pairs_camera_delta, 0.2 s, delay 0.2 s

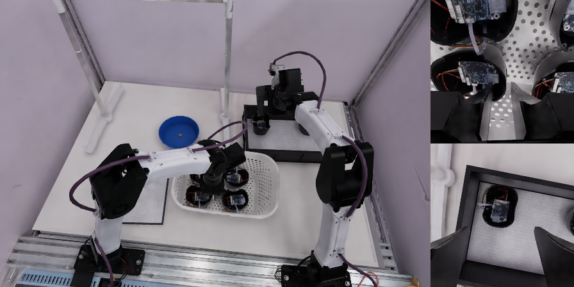R 202 -127 955, -14 -22 97, 99 -13 11, 78. L -15 172 871, -6 40 91, 100 5 4, 22. Camera 874, 3 -56 -83

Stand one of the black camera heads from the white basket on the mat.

R: position x=+0 y=+7 z=-6 rotation rx=-1.3 ry=+0.1 rz=-0.4 grip=-1 | L: position x=+3 y=-3 z=+1 rotation rx=+0.5 ry=+0.8 rz=-0.4 grip=-1
